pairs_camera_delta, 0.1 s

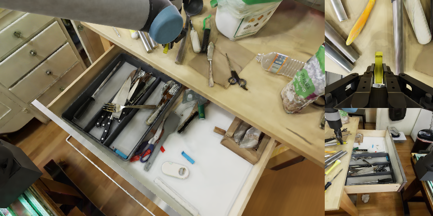R 19 -231 741, 0 45 89, 93 32 -16, 13. Camera 833, 0 -45 -89

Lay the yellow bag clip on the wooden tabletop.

position x=+0 y=+1 z=+4 rotation rx=-0.2 ry=-0.4 rz=+0.0 grip=-13
